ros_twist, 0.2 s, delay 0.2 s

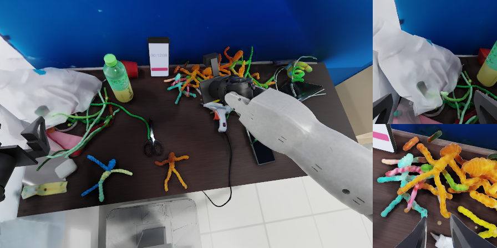R 580 -237 86, 57 16 -81, 26 -97 0, 26. L 443 239 204, 93 -1 -37, 0 -100 3, 89. Camera 272 -61 626, 31 -16 -94, -13 -98 13

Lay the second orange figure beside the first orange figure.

right_twist: {linear: {x: 0.002, y: 0.009, z: 0.004}, angular: {x: 0.01, y: 0.01, z: 0.01}}
right_gripper: {position: 0.028}
left_twist: {linear: {x: 0.000, y: 0.000, z: 0.000}, angular: {x: 0.00, y: 0.00, z: 0.00}}
left_gripper: {position: 0.090}
